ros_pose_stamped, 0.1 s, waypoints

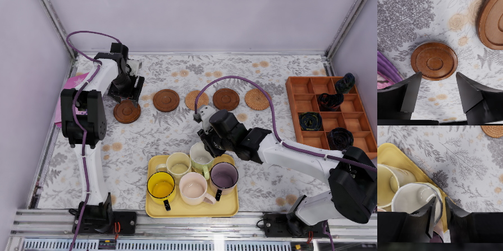R 238 -28 106, 48 50 -72, 72 -69 0, 19. L 445 278 64, 24 -7 -97, -25 -97 1, 66. Camera -187 14 954, 51 3 -86, 2 -100 -2
right_pose: {position: {x: 0.2380, y: -0.0281, z: 0.1058}, orientation: {x: -0.853, y: -0.365, z: -0.343, w: 0.148}}
right_gripper: {position: 0.0190}
left_pose: {position: {x: 0.4451, y: 0.2778, z: 0.0636}, orientation: {x: 0.984, y: -0.125, z: 0.123, w: 0.019}}
left_gripper: {position: 0.0665}

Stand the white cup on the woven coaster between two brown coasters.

right_pose: {position: {x: 0.2376, y: -0.0285, z: 0.1057}, orientation: {x: -0.854, y: -0.362, z: -0.344, w: 0.146}}
right_gripper: {position: 0.0000}
left_pose: {position: {x: 0.4452, y: 0.2786, z: 0.0591}, orientation: {x: 0.986, y: -0.119, z: 0.119, w: 0.018}}
left_gripper: {position: 0.0297}
